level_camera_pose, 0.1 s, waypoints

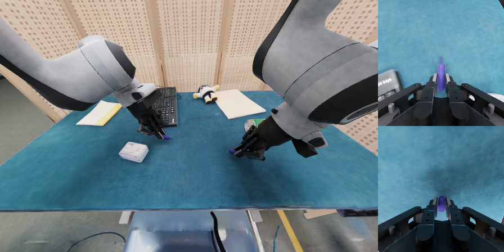R 169 331 229, -43 90 13, -30 -1 -95, 15. L -123 329 316, 41 90 -15, -32 -2 -95, 13. Camera 371, -2 67 74, 100 2 0
R542583307457590513470499405015 L469582329541590485468498405013

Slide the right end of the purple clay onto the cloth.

R542586309460591513468500405000 L469586330540591486468500405000
